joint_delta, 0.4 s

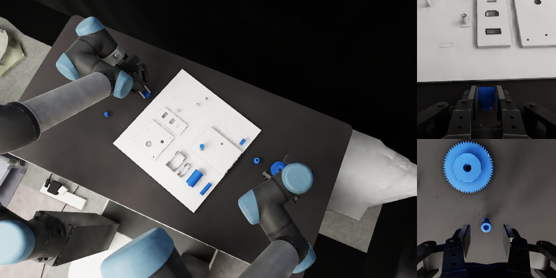R joints -215 -79 126 -137 -90 -18, 445 -401 58, 0 -1 -100, -29 -96 1, 36. L joints -187 -55 98 -124 -127 105, 595 160 43, -20 -57 -79, -94 33 0, 19. Camera 269 -231 1130, 22 9 -97, 39 -92 0

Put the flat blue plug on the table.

R500500500500500500501 L423433553437722392481
